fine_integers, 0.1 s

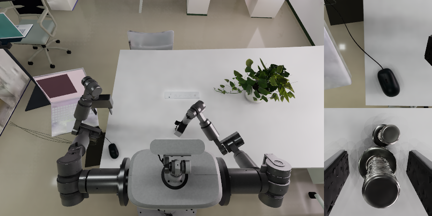R 427 -84 33, 11 15 -98, 86 -50 2, 51. L 474 428 209, 0 1 -100, 3 -100 -1, 94. Camera -126 45 1249, 52 0 -85, 0 -100 0
42709,-8397,3314,-26516,-15242,-2600,5128,47410,42849,20870,-31349,-515,76,9394

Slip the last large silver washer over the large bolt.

42713,-8397,3306,-26520,-15246,-2608,5115,47418,42852,20883,-31352,-510,67,9394
